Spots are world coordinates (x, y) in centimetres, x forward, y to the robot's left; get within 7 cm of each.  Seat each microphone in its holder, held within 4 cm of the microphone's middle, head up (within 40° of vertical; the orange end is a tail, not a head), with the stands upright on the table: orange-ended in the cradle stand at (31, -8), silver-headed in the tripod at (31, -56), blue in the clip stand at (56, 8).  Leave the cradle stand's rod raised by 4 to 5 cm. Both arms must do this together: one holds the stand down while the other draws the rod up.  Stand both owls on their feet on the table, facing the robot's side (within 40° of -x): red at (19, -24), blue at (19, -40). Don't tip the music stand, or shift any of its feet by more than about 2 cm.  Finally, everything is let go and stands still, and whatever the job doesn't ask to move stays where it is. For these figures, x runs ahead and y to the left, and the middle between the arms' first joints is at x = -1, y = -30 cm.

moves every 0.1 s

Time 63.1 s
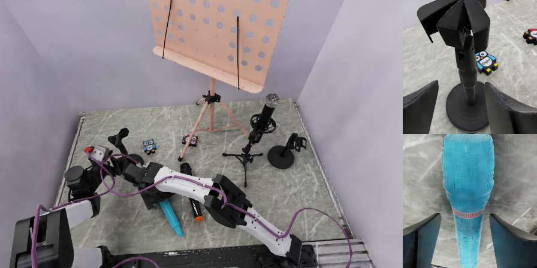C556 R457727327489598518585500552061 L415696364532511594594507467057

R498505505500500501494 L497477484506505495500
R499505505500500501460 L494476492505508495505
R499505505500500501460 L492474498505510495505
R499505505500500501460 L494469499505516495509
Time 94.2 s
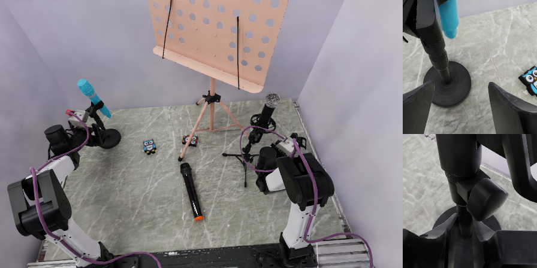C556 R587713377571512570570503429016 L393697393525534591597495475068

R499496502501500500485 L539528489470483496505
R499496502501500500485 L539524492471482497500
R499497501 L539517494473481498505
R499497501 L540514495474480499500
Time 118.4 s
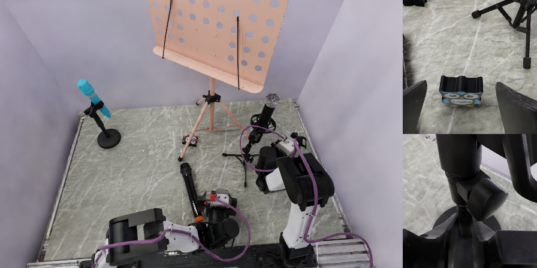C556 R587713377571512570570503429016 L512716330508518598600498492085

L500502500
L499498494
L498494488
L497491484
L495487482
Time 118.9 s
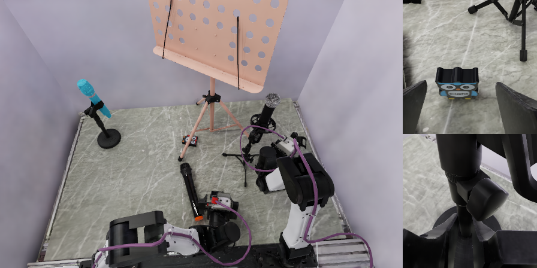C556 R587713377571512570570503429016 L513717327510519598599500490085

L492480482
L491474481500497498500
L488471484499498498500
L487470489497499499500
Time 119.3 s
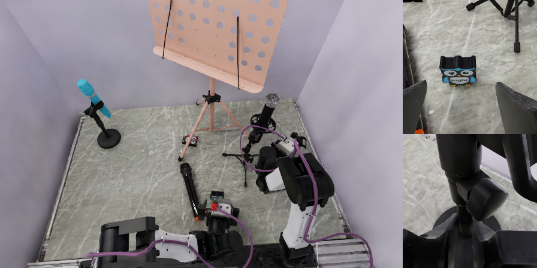C556 R587713377571512570570503429016 L512713321511520597599501488085

L483468505493503500500
L480468518490507502500
L478474530488513504500
L475482539487517507500
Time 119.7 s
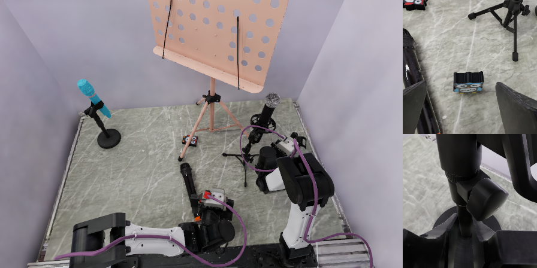C556 R587713377571512570570503429016 L507703325516527595599498483085

L482492531489517508500
L488496528490520507500
L491496527491523506500
L490497526492522505500
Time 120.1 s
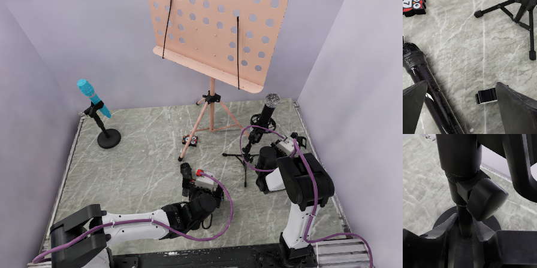C556 R587713377571512570570503429016 L500703336526539588595504470085

L488494532493521503500
L490493531494523502500
L492495526494523502500
L490494528495523501500
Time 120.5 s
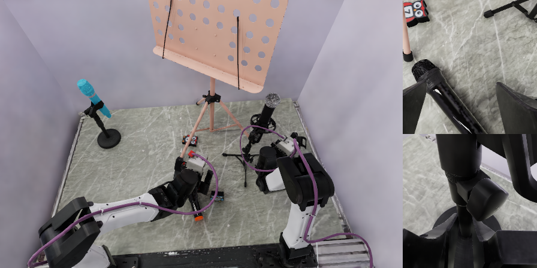C556 R587713377571512570570503429016 L493705348536547580590505457085

L491492528495525501500
L493490526496524500500
L492488530497525499500
L492491530497526499500
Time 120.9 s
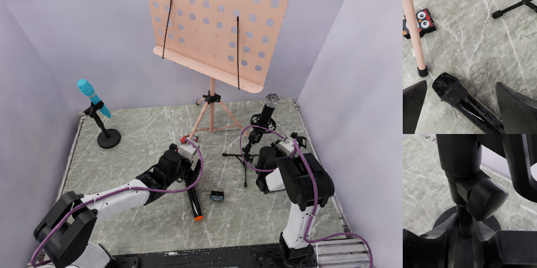C556 R587713377571512570570503429016 L487704358548551571582504442085

L492497527497525500500
L489499527497526500500
L488499525497527499500
L488496524498526498500
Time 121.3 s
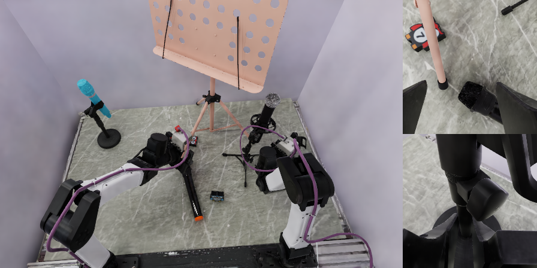C556 R587713377571512570570503429016 L480706369559555559570503429085

L485496525498526497500
L484497524498526497500
L485497522498526496500
L484500523498526495500
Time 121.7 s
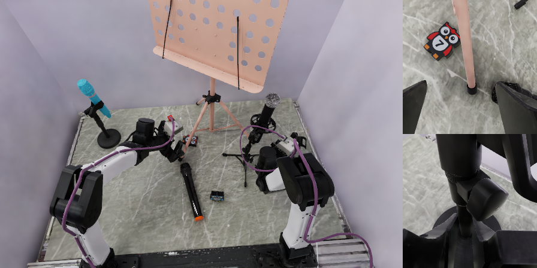C556 R587713377571512570570503429016 L472707380568555548556502417085

L484502522498527494500
L487502518498525494500
L491507518499526493500
L495509515499526492500
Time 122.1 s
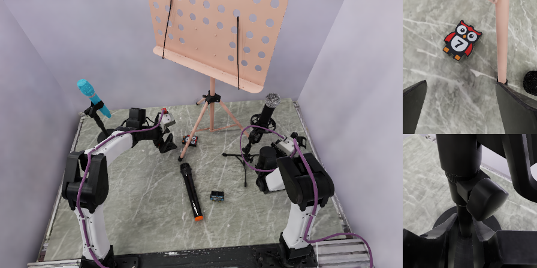C556 R587713377571512570570503429016 L467711391577554534540502408085

L500507512499523491500
L503509506499520491500
L504506501498517491500
L507501501499515491500
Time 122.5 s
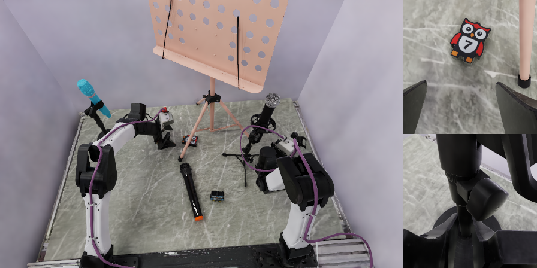C556 R587713377571512570570503429016 L467717398583551522524502403085

L506499501499513491500
L503497498498510492500
L502496496497508492500
L502495497497506493500
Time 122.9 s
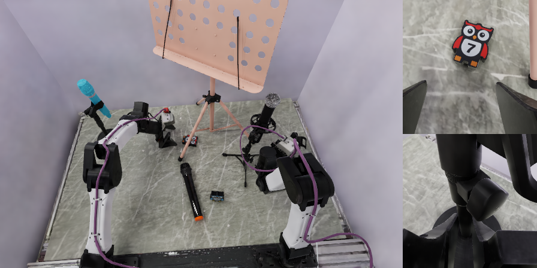C556 R587713377571512570570503429016 L468720400585550516516503401085

L503494497497506493500
L503495498497505493500
L504495498497506492500
L503495496496505493500
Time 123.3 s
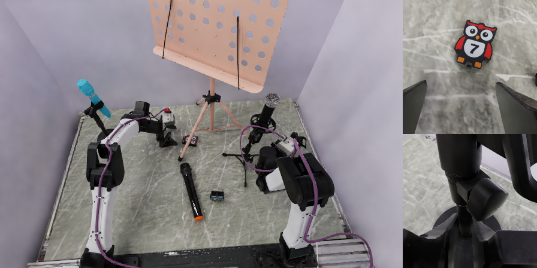C556 R587713377571512570570503429016 L469722402586549513513504401085

L503492495496504493500
L501490492496503493500
L501488492496503493500
L501488493497502493500
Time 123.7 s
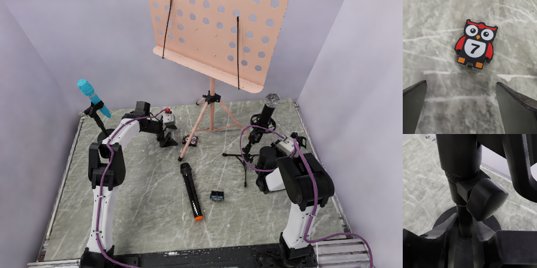C556 R587713377571512570570503429016 L469723402587548512512504401085

L501488493497502493500
L501489494497502494500
L500490495497501495500
L499492497498501497500
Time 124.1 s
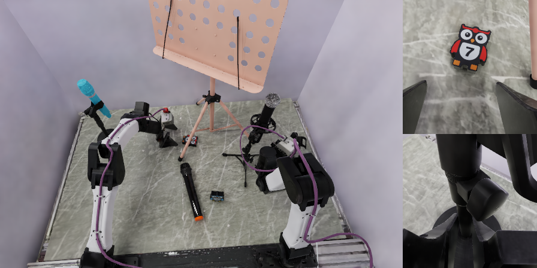C556 R587713377571512570570503429016 L469721400589544509510501401085

L500493499
L501495500
L501496502
L501497502
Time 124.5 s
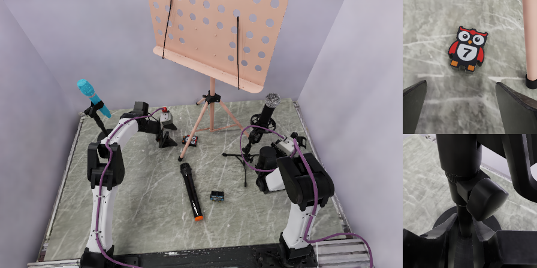C556 R587713377571512570570503429016 L469720400590543509510499400085

L501498502
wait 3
L508505501
L516511502
L523514502
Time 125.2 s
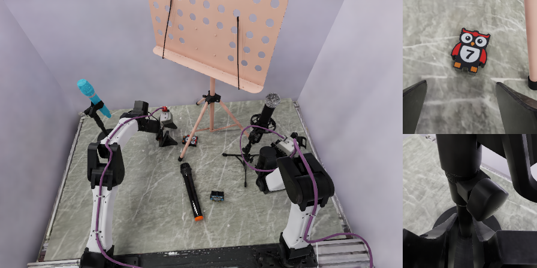C556 R587713377571512570570503429016 L470719401590542510510502400085

L526518501
L527523499
L523527498497498502500
L517529499496497502500
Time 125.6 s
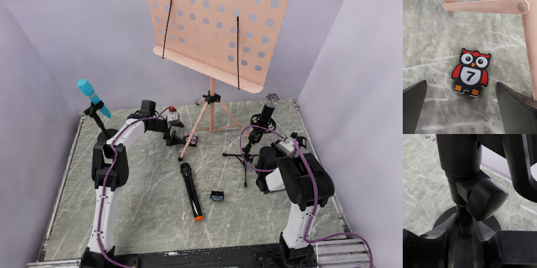C556 R587713377571512570570503429016 L478719401591541509508504400085

L509529500495497503500
L507527501496497503500
L507526500496497503500
L509523501497497503500
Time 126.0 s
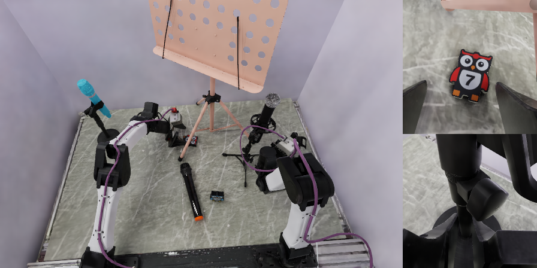C556 R587713377571512570570503429016 L480722402591541509509503400085

L511522500498498503500
L512524499497498503500
L510524499497498503500
L506523500497498503500
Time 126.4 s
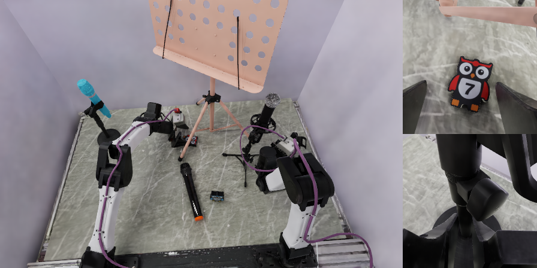C556 R587713377571512570570503429016 L483723402591541509509503400085

L503521501497498503500
L501519501498498503483
L501518501498498503483
L501516501498498503487
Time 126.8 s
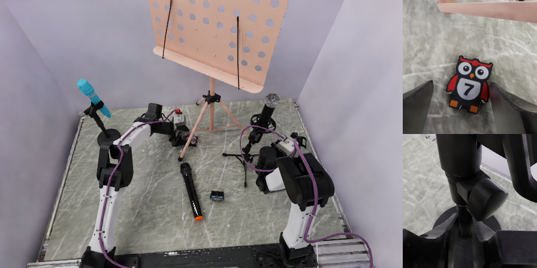C556 R587713377571512570570503429016 L483724402591541509509502400069

L501515501498498502500
L501514501499498503500
L501514500499499503500
L500514499499499503500
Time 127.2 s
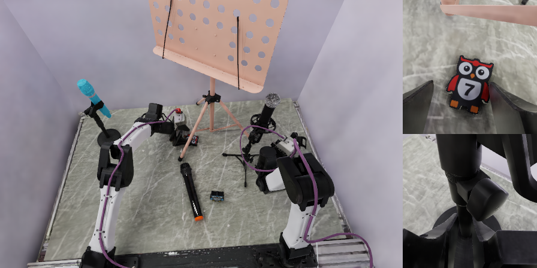C556 R587713377571512570570503429016 L484724402591541510510502400068

L499513498499499503460
L498513498499499503460
L497513498499499503460
L495513499499499503469
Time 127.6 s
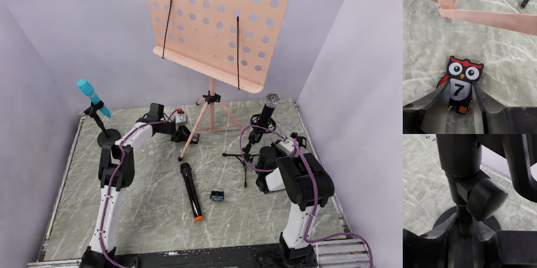C556 R587713377571512570570503429016 L485724402591540509509502400019

L494513499498499503473
L494512498498499503488
L494512498498498503500
L494512498498498503500
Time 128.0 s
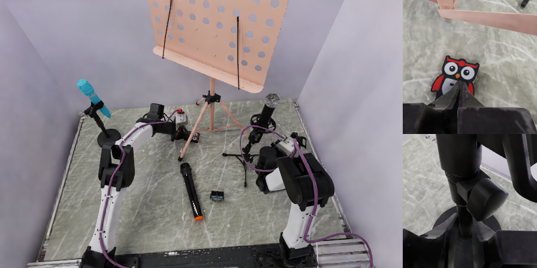C556 R587713377571512570570503429016 L485724402591540509509503400000

L493512498498498503500
L493512497497498503500
L493512496496499503500
L494512496496499503500
L494512496496499503500
L495512495496499503500
L495512495496499503500
L495512495496499503500
L495512495496499503500
L498499499499500500500
L502486502503502497500
L502479503505502496500
L503472504507503495500
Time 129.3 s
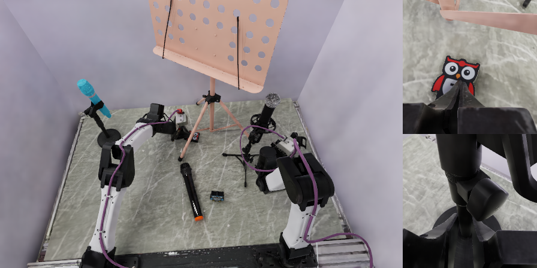C556 R587713377571512570570503429016 L486724403591540510509505400000

L501474504505502496500
L500476503504502497500
L495478504503501497540
L491479505502501498540
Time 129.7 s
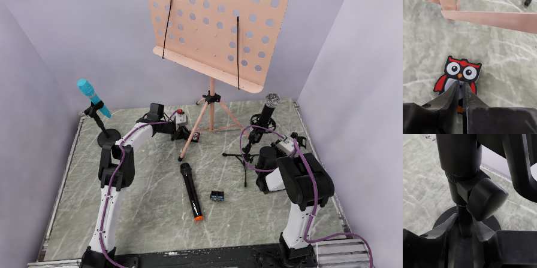C556 R587713377571512570570503429016 L485724404591540511509507401021

L490480504501501498540
L488483503498501497540
L487484503497501496540
L486486502496501495532
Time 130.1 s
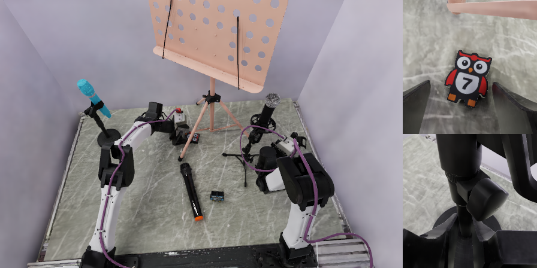C556 R587713377571512570570503429016 L483725405590542511510505401079

L488484501495501495509
L491476502498502494500
L495471503500502494500
L498474500500502494500
